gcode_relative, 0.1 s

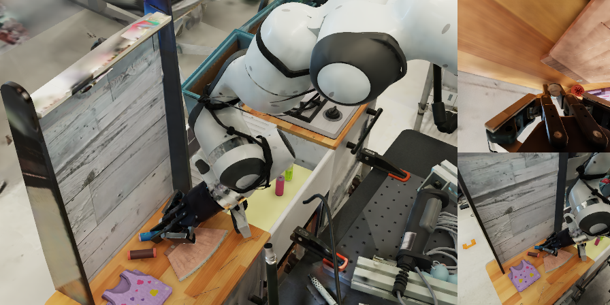R 649 205 16, 52 57 -63, -75 66 -3, 17. Camera -5 795 1050, 45 -58 -68, -79 -62 0

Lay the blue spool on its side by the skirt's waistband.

G91 G1 X0.0 Y0.0 Z0.0 A0.0 B0.0 C0.0 S0.3
